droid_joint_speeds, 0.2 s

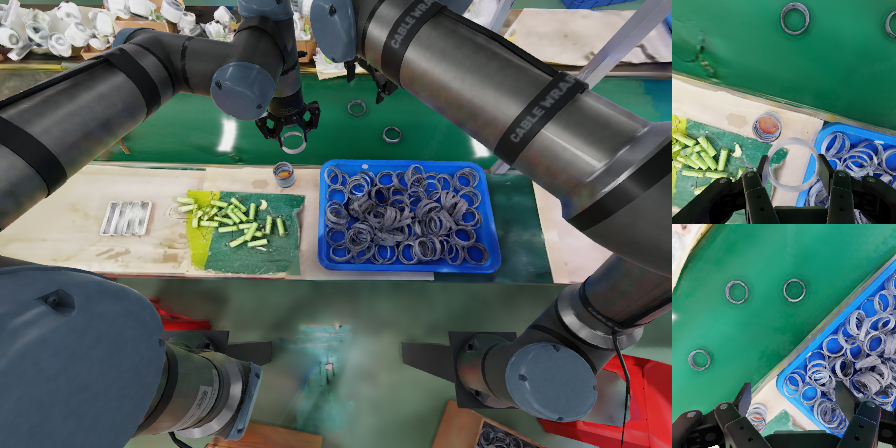R joints -51 -111 -75 -83 90 83, 589 -56 258, 0 0 -100, -71 -70 0, 87. L joints -101 -101 -100 -70 90 -27, 510 113 185, 0 1 -100, 26 -97 -1, 57. Camera 67 8 756, 37 0 -93, 0 -100 0

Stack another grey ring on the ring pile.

[0.00, 0.00, 0.00, 0.00, 0.00, 0.00, 0.00, 0.23, -0.16, -0.57, 0.73, 0.00, 0.23, 0.81]
